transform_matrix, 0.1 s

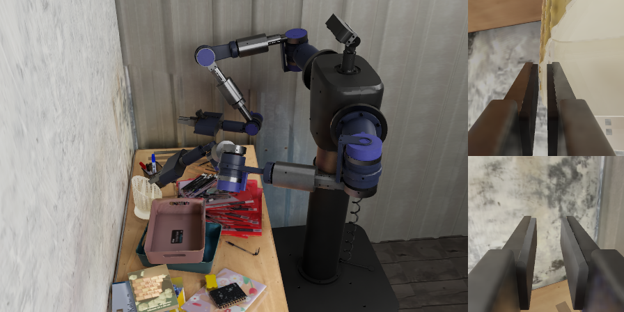R 525 -337 273, 94 -34 0, -34 -94 -8, 15. L 655 -117 126, 76 -21 -62, 27 96 0, 5. Camera 492 1497 1333, -9 -82 -56, -99 10 0
right matrix: -0.023 -0.337 0.941 0.525 -0.075 -0.938 -0.338 -0.337 0.997 -0.078 -0.004 0.273; gripper: 0.015
left matrix: -0.594 0.266 0.759 0.655 0.166 0.964 -0.208 -0.117 -0.787 0.003 -0.617 0.126; gripper: 0.005

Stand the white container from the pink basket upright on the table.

right matrix: -0.023 -0.337 0.941 0.525 -0.076 -0.938 -0.338 -0.337 0.997 -0.079 -0.004 0.273; gripper: 0.013
left matrix: -0.599 0.266 0.755 0.655 0.166 0.964 -0.208 -0.117 -0.783 0.001 -0.621 0.117; gripper: 0.000
